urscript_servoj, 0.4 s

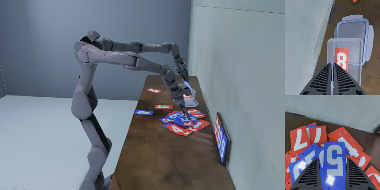R joints 21 -24 -113 -66 128 -39 -26, 690 -74 60, 41 16 -90, 29 -96 -4, 85. L joints -3 52 70 -72 14 37 -69, 714 436 174, 40 14 -91, -86 -30 -42, 6. Camera 535 -1768 830, -9 93 -34, 99 10 0
servoj([0.3655, -0.4240, -1.9763, -1.1512, 2.2285, -0.6722, -0.4554]) # right
rq_move(74) # right
servoj([-0.0572, 0.9151, 1.2149, -1.2560, 0.2477, 0.6434, -1.2117]) # left
rq_move(242) # left

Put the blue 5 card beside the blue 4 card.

servoj([0.3473, -0.4467, -1.9875, -1.2082, 2.2032, -0.6126, -0.4851]) # right
rq_move(75) # right
servoj([-0.0153, 0.8999, 1.2686, -1.2192, 0.1740, 0.6320, -1.0942]) # left
rq_move(249) # left
